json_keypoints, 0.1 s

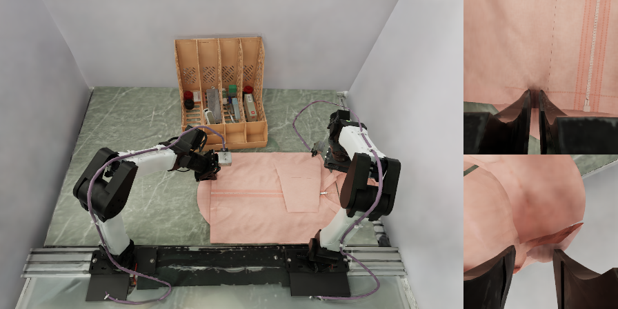R 290 -468 96, -1 -45 -89, 88 -42 21, 40. L 288 23 39, 4 -72 -69, -100 -7 1, 7. Camera -169 -1 947, 52 -3 -86, -1 -100 3
{"right": {"points": [290.3, -413.0, 202.8, 263.0, -454.7, 89.5, 316.1, -480.4, 102.2]}, "left": {"points": [282.4, 109.8, 121.7, 274.3, 22.6, 38.7, 300.8, 24.4, 38.4]}}

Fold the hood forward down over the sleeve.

{"right": {"points": [280.1, -358.1, 203.3, 251.3, -421.0, 101.5, 298.6, -443.4, 116.6]}, "left": {"points": [280.4, 107.7, 121.4, 275.6, 20.4, 38.6, 295.5, 21.7, 38.4]}}
